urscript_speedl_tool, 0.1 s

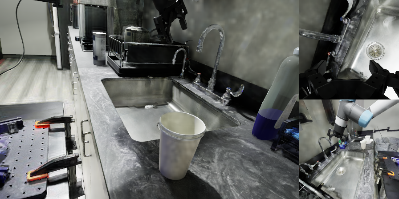R 106 42 713, 51 82 24, -55 53 -64, 85. Camera 290, 4 40 92, 99 -11 0

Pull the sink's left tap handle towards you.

speedl(in_tool([-0.170, -0.108, 0.154, 0.50, -0.10, 0.42]), a=5)
rq_move(0)
